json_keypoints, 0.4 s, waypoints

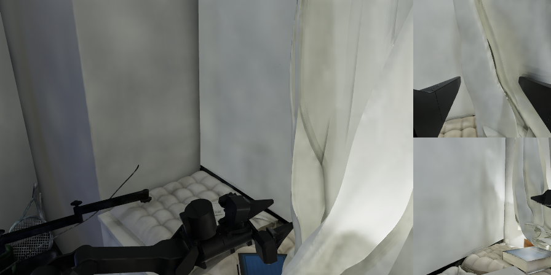R 686 -74 349, 97 -12 20, -12 -99 1, 86. Camera 215 -614 864, 43 80 -42, 88 -47 0
{"arm": {"points": [569.1, -60.1, 325.6, 692.3, -21.9, 349.2, 679.2, -127.1, 349.8]}}

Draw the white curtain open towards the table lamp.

{"arm": {"points": [575.3, -83.5, 323.6, 699.5, -49.4, 348.6, 683.0, -154.1, 348.8]}}
